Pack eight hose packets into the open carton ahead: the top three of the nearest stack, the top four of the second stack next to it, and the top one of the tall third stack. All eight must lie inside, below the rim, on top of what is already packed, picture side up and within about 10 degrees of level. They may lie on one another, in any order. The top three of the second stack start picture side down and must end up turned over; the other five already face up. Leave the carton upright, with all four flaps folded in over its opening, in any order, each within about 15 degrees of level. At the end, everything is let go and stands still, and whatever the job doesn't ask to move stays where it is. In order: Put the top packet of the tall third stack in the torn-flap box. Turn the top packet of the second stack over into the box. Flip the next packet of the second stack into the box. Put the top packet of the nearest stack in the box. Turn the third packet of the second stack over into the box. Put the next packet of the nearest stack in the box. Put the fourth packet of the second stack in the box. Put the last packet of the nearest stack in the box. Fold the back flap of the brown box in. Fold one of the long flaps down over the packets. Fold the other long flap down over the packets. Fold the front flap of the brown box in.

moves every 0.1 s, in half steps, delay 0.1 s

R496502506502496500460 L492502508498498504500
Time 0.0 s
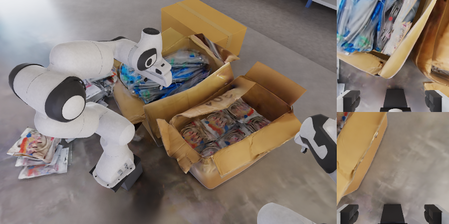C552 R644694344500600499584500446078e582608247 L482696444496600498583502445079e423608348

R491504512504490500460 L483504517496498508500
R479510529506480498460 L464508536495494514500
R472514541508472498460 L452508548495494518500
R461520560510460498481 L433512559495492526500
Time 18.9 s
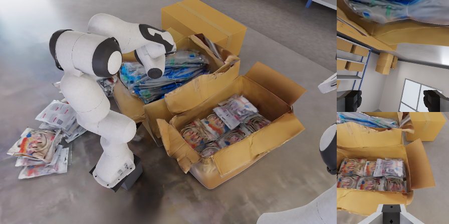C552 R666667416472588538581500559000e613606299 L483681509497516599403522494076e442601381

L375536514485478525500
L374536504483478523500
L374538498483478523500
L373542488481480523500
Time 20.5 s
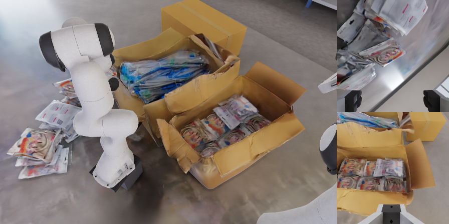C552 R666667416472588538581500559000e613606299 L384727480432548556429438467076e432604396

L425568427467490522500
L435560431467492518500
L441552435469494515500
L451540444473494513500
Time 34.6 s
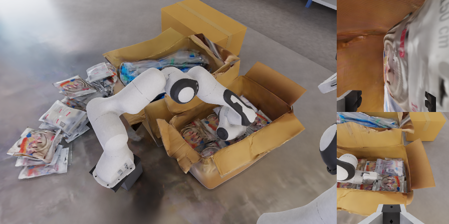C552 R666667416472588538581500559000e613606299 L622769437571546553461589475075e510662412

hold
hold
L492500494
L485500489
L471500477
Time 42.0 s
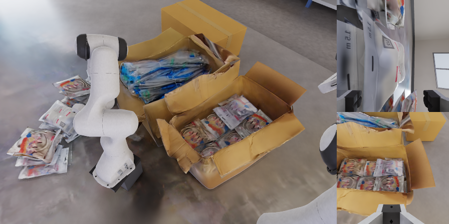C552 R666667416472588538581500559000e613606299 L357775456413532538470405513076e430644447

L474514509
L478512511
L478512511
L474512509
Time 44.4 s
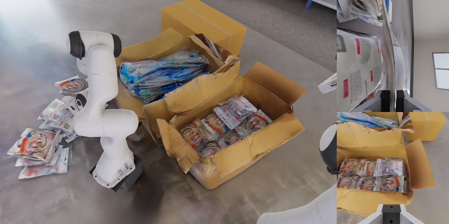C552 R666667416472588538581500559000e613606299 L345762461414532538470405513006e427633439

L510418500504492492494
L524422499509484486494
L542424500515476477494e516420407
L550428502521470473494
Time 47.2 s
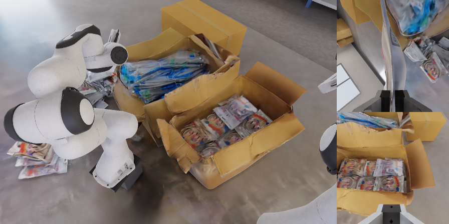C552 R666667416472588538581500559000e613606299 L425669479460548578466572439006e427615331

L500494500
L500494500
L500494500
L500496500
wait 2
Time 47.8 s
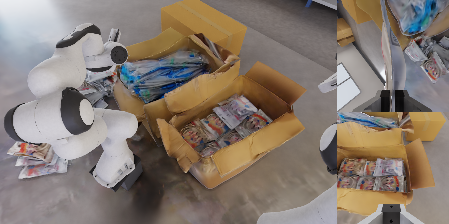C552 R666667416472588538581500559000e613606299 L425668479460547578466572439006e427616331

hold
L510500502502502500495
L522502501504504498495
L552502502508510494495
L572504501510514494495
L596502498512518491495
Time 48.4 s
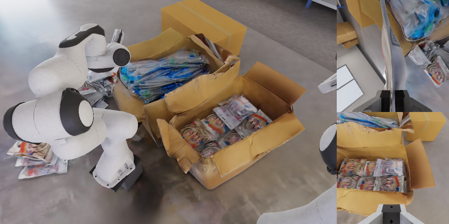C552 R666667416472588538581500559000e613606299 L432668479465545582465575444006e426615332

L604504495512520489495
L620502488514526489495
L625504484513528487495
L637506478511530485495
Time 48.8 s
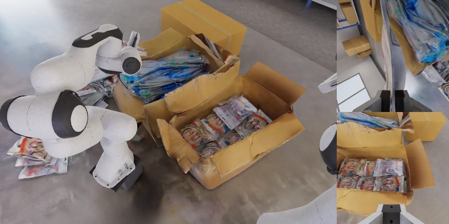C552 R666667416472588538581500559000e613606299 L455668477483539590462582457006e422615334

L639506476509532488495
L645502469507534486495e492478544
L649504465507536486495e496474554
L650506461503536486495
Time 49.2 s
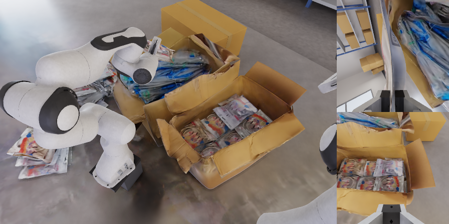C552 R666667416472588538581500559000e613606299 L489669469513533594461589474006e418611343

L652508459503536486495
L654512455501534488495
L652516453499534488495
L652524451497534488495
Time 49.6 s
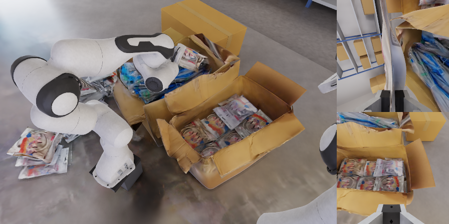C552 R666667416472588538581500559000e613606299 L517671460537530588464592484006e421606355

L650524453497532488495
L646536453496530490495
L646546453494530492495
L638558462494526494495
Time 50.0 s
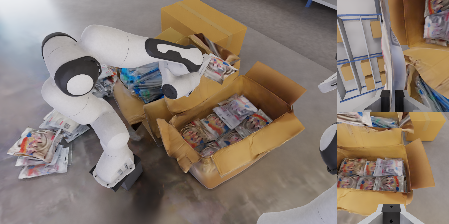C552 R666667416472588538581500559000e613606299 L549677448559529576467594489006e435602371

L634564464492522494495
L625576468490518494495
L619582474490516496495
L609592485492512498495
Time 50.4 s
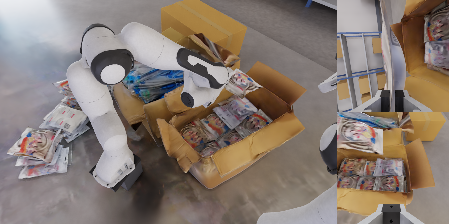C552 R666667416472588538581500559000e613606299 L575691440571531564469594488006e458604384

L606598487490510498495
L598602487490506498495
L592604492492504498495
L582606496492502498495
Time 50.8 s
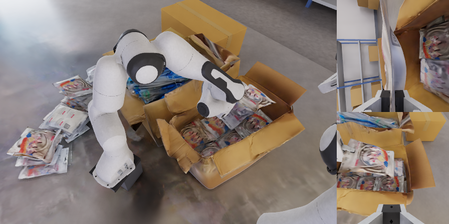C552 R666667416472588538581500559000e613606299 L596712437575535557469594484006e480615394

L576608496492504500495
L568606499494502500495
L564604501494500500495
L554602500
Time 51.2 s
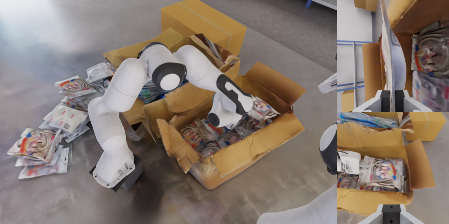C552 R666667416472588538581500559000e613606299 L611734436575537554468593480006e497631401

L546598500
L532586503
L524582501
L516562501
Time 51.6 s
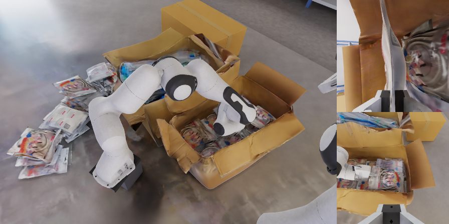C552 R666667416472588538581500559000e613606299 L620755436575538554468592479006e508648405

L514548501
L508528500498500498514
L504518500
L500514498500500500525
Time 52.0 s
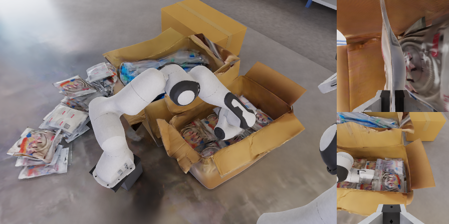C552 R666667416472588538581500559000e613606299 L622761436575538553469593478012e511655405

L498512498500500502512e507506488
L498514498500500502532e509506486
L496518498500500500525
L496522498500500500534
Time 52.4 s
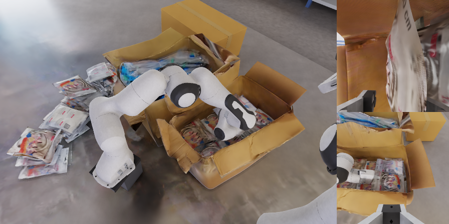C552 R666667416472588538581500559000e613606299 L622763436576538553469593478048e511656404

L494526500500500502518
L494522498498500502516
L496518498
L496512498
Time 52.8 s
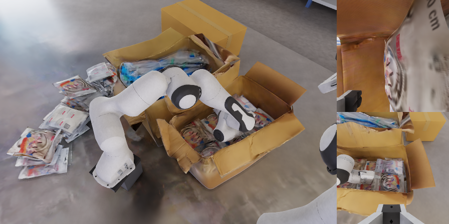C552 R666667416472588538581500559000e613606299 L621766436575538553469592478076e512658404

L498510498e506504490
L498506498e506502490
L498506498
L496506498
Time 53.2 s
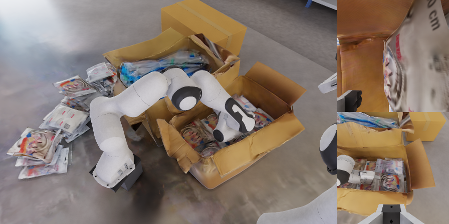C552 R666667416472588538581500559000e613606299 L621767436576538553469592478076e513658403

L494506502
L496506500
hold
hold
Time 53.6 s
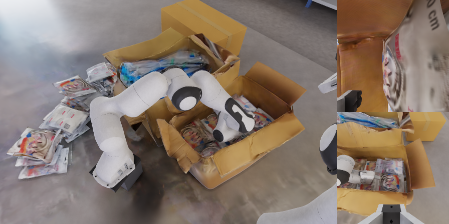C552 R666667416472588538581500559000e613606299 L621767436575539553468592478076e513658403

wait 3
L492500494
L485502487
L469500477
L459496472
L459476472
